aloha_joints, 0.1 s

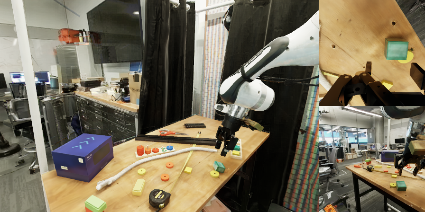R joints -11 -12 -18 -148 22 136 -92, 409 -155 85, 17 26 -95, -75 66 5, 59. Camera 125 469 470, 71 -66 -25, -68 -73 -3
[-0.185, -0.207, -0.310, -2.584, 0.381, 2.377, -1.606, 0.71]

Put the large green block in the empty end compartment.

[-0.196, -0.258, -0.328, -2.644, 0.394, 2.380, -1.634, 0.71]
